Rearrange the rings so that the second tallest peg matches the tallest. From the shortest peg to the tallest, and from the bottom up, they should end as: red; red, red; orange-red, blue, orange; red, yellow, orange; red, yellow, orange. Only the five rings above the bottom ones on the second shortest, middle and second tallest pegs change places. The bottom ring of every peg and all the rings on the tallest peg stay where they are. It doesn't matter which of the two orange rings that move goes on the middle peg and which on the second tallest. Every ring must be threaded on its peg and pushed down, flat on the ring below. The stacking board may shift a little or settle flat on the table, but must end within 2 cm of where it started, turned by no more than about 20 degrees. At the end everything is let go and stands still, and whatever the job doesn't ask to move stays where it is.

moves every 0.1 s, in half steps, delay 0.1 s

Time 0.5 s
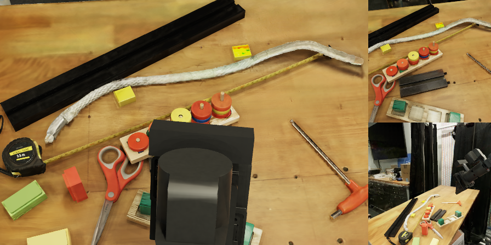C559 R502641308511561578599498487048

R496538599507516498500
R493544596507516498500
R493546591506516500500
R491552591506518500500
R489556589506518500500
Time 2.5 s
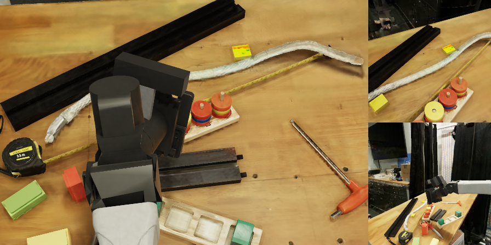C559 R490667353530547583594502465048

R497570503484504496500
R494572500483504498500
R496572499482504496500
R494574497482504496500
R494570497482504496500
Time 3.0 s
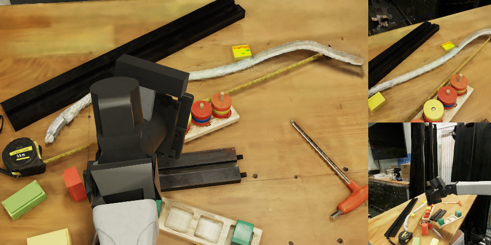C559 R491669354531549582593501464048

R496564496483504498500
R496560496483502498500
R497558494483502498500
R497556494484502496500
R497556494484502496500
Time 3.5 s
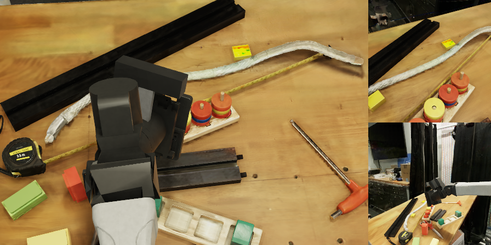C559 R490671354531550581593500464048

R497552494486502497500
R498538493487502499500
R500520492493502499500
R503506494
R501496499
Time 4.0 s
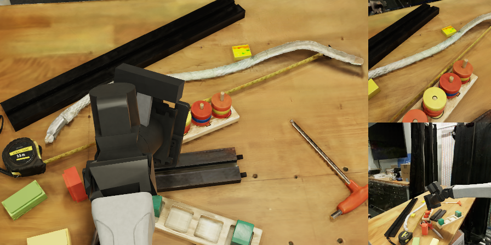C559 R490678353533555577593497463048

R500496497
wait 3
R489494520506500503500
R480492536510498504500
R476490549513498504500
R481490543511498503500
R489502531507500501500
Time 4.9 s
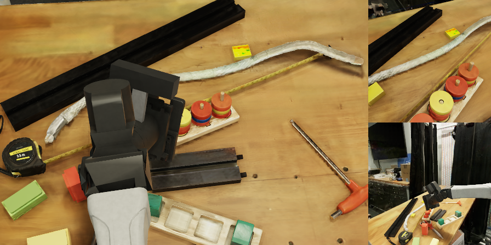C559 R487678356532554578593498464048

R498508523504500501500
R499512521
R499512521503500503500
R499514521501500501500
R499516521
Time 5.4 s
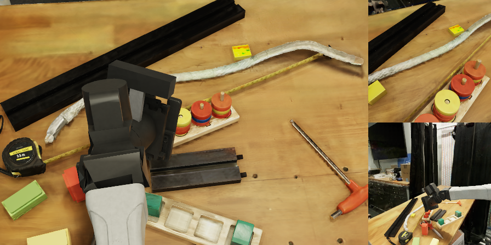C559 R487681357532555577593497464048

R500516520
R499512518501500501500
R500508517
R500506517
R500502517
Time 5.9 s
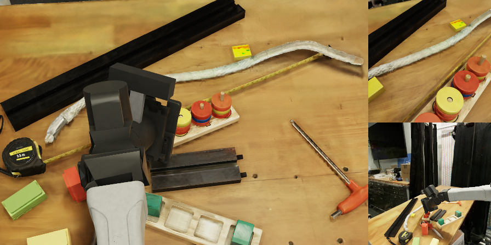C559 R487684358532557576593496464048

R500498517
R500498517
R500498517
R500498514
R502496510
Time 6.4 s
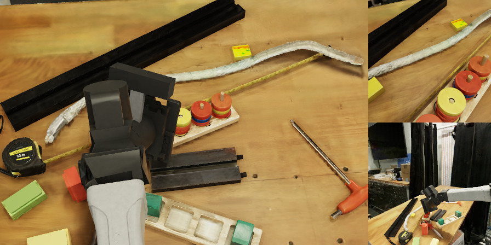C559 R486685358532557576593496464048

R500492508
R500490508
R499492507
R499496504
hold
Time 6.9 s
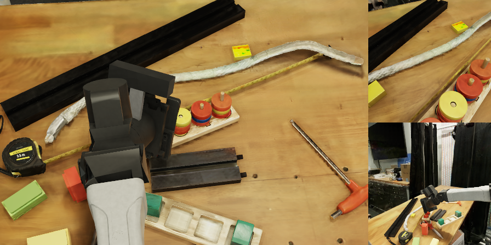C559 R486684360532555577593497464048

hold
hold
R500502500500500500475
R500500500500500500475
R500500500500500500487
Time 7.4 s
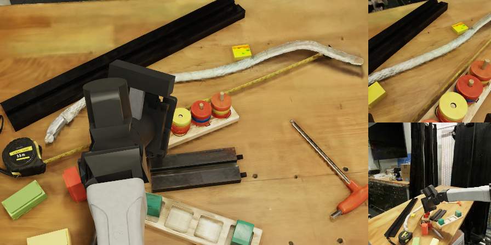C559 R486684360532555577593497464035

R501502499500500500492
R501502499500500500492
R501502499499500499492
R501458493507500501490
R501414487517500502490
R504378482524500504490
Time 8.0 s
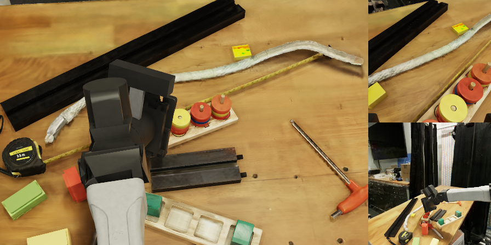C559 R486684360532555577593498464033

R508344474531500505490
R507352476530500504490
R518362478530498504490
R531382485527498504490
R554414499524494501490
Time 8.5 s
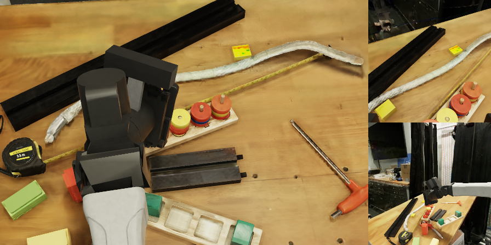C559 R487668359531546584593504464032

R572432506521492498490
R582452507517490494490
R584468503514486491490
R572474500510484490490
R568478496508482489490
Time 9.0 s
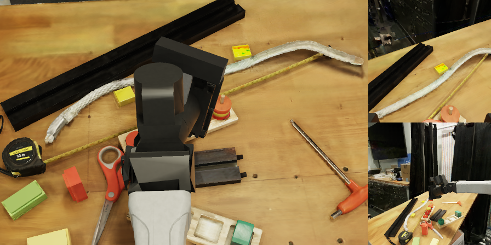C559 R503665362530540587593508464032

R568474496510482487490
R571482493510482487490
R575488489507482487490
R578488486508482486490
R575488486508482486490
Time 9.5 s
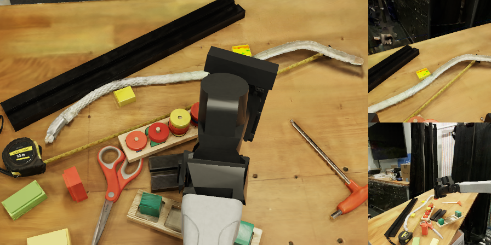C559 R520668362526537589595505470032

R572494483507482484490
R568498482505482483490
R548498485505484486490
R538520489500486489490
R528542494496486490490
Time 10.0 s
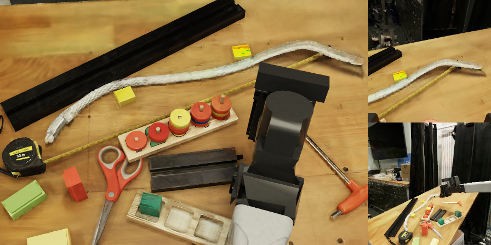C559 R537670360523534591597502475032

R517566497489488495490
R506588500483490498490
R500596497479494502490
R498580493482494502490
R498564487483496500490
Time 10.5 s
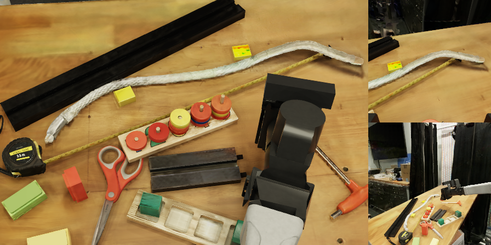C559 R539679361520537591598500479032

R498552484483496500490
R498552482483496500490
R497554480482496502490
R498556479482498502490
R497558477480498503490
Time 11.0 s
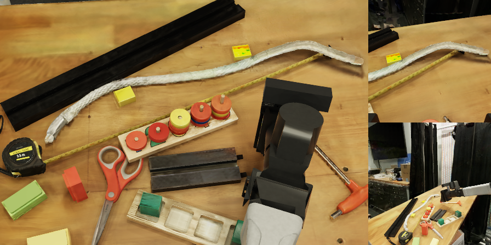C559 R539683361519540590598501479032

R498560476479498502490
R497564475477498503490
R497558475479498502490
R497550475482498502490
R497542477483498500490
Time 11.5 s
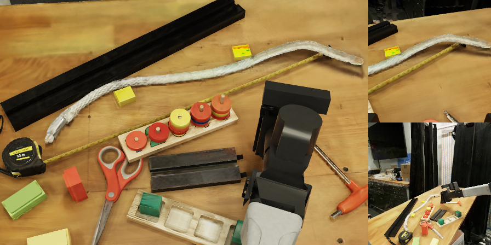C559 R539687361518542589598501479032

R497540477484498502490
R497540477484498502490
R497540477484498502490
R498536479486498500490
R500526486489498500490
R501512493
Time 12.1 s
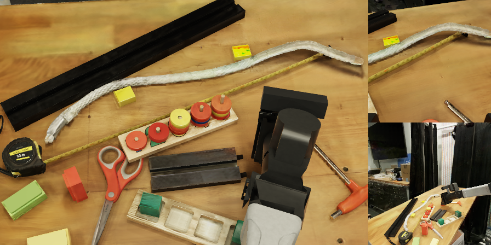C559 R538691358518548586598500480032

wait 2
R501496501
R500496503
R500496503
R501496501
R500496503
R501496501
R500496503
hold
R501496501503500500517
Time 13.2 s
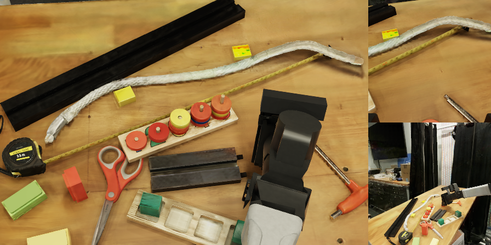C559 R538692357517549585598500480032

R501496501501500499517
R500498503501500499513
R499496501
R499496501
R499496501
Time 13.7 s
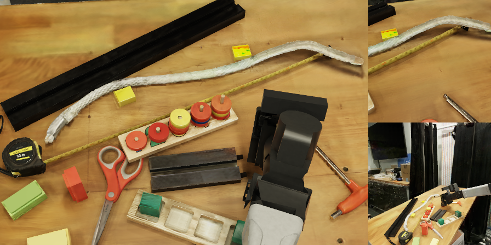C559 R539692357517549585598500480048

R499496501
R497456500508500497500
R498414496517500494500
R498390493521500492500
R496366490525500491500
R476354493527502492500
R457356495524506495500
R436374500520510500500
R415392502516514507500
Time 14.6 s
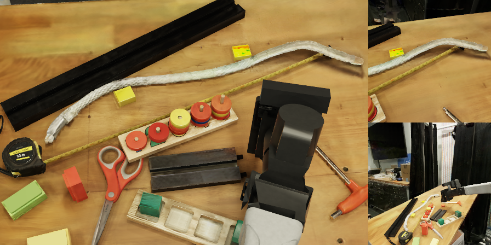C559 R536680357518542589598499480048

R415404499513516510500
R421408490512522511500
R428406483512526511500
R433406477512526511500
R430402475513526512500
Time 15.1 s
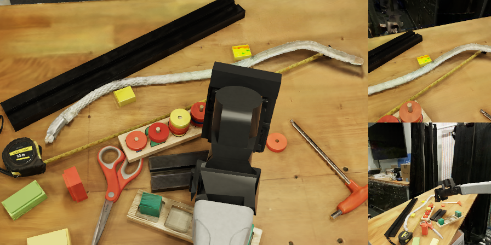C559 R518674360520543588597503477048

R429400470514526511500
R440406470514526511500
R444418469513526510500
R448428470510526510500
R467460477504522507500
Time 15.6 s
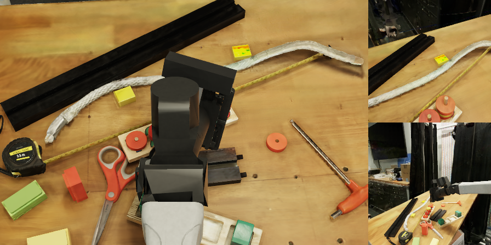C559 R502669358525543587595507469048

R481482485502518504500
R498492490502516504500
R507504493497514503500
R504514496497512503500
R503520497494510503500
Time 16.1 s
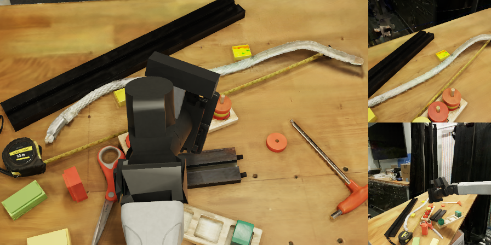C559 R498669357529544585593508463048

R501524499494508503500
R500524497496508502500
R500518497496508502500
R500516497496508502500
R500522497496506502500
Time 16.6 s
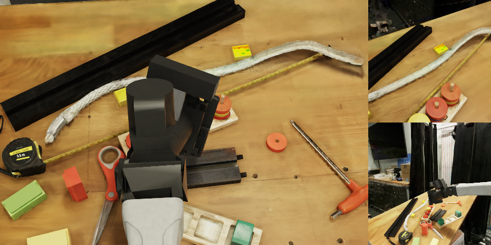C559 R499673357530547583592507462048

R500522497496506502500
R498514496496506502500
R498510496497506500500
R498508496499506501500
R498506496499506501500
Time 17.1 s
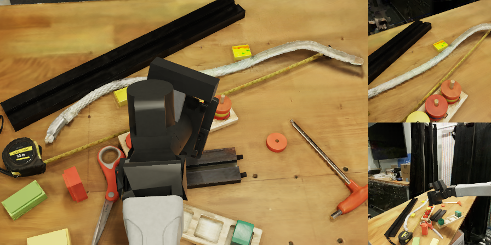C559 R499675358530548582592506462048

R498504496499506501500
R498504496
R498504496
hold
hold
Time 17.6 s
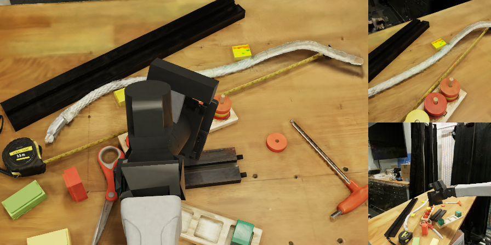C559 R498676357532549581591507460048

hold
hold
R489494523503498500500
R482488541507496498500
R480484550508496500500
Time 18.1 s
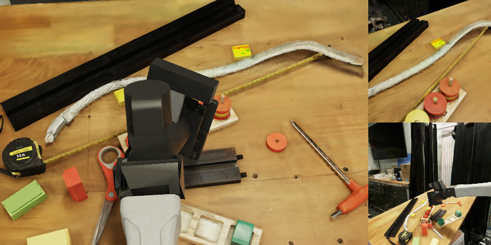C559 R498676358532549581591507459048

R485496533504496498500
R493504519501498499500
R500510508499500499500
R502512507
R502510507499500499500
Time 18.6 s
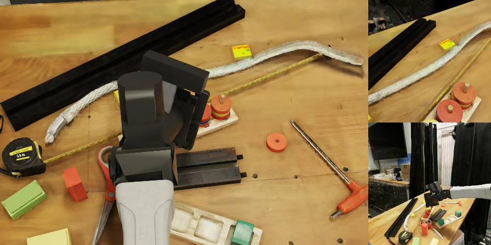C559 R496679363531549581592506461048

R500506508
R500508508499498499500
R500508508
R499504507
R500496506
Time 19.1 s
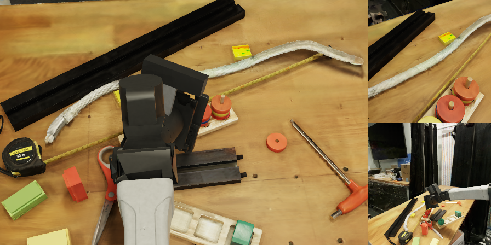C559 R496684364532551580592505460048

R500492506
R500492506
R500492506
R500492506
R500492506
R500492506
R500492506
R500492506
R500492506
R500492506
R499492504
R499494504
R500496503
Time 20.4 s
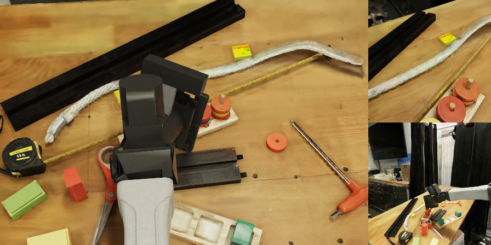C559 R496683364532551580592505460048

hold
hold
R500500500499500501476
R500502500500500500476
R500502500500500500488
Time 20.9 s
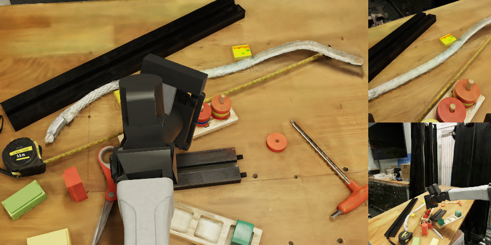C559 R496683364532550580592505461035

R500502500500500500492
R500502500500500500492
R500502500500500500492
R501458493508500500490
R501414487516500501490
R502384483523500502490
R505354477528500502490
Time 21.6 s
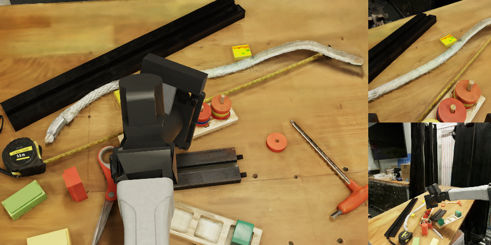C559 R496682365532550581592505461033

R520346485533498501490
R534356496531496499490
R554396516527492495490
R574430530523490494490
R570450528518490493490
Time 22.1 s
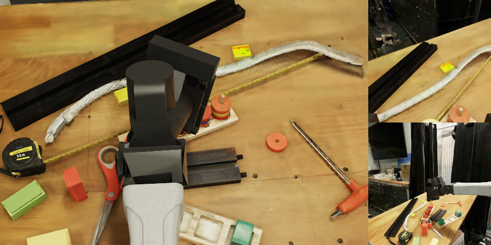C559 R501666366530538587593510464033

R566476530511488491490
R559502531505486491490
R560528533498484490490
R563544527494484492490
R574542521493484490490
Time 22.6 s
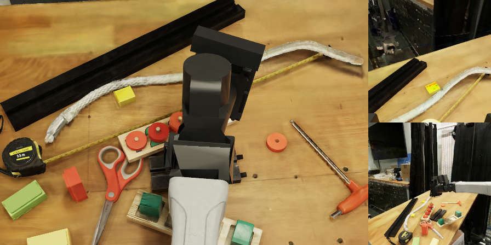C559 R516665370527533591595507469033

R577534518496486490490
R572528517498484490490
R568528516501484490490
R558528514500484492490
R541544512494486494490
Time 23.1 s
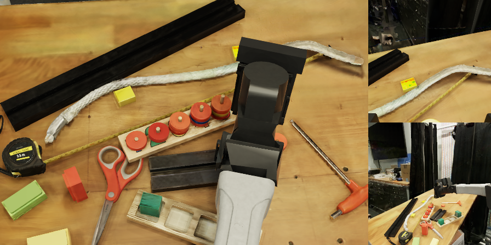C559 R532674373523536590597501475033

R524552509491490497490
R510554507490492499490
R504536504493494502490
R500532500493496502490
R497526497492498503490
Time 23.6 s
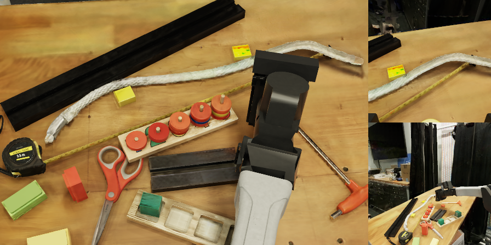C559 R537684374519540589598499479033

R497528494492498503490
R497534492489498503490
R498538490487498505490
R497542489487500505490
R495544487485500505490
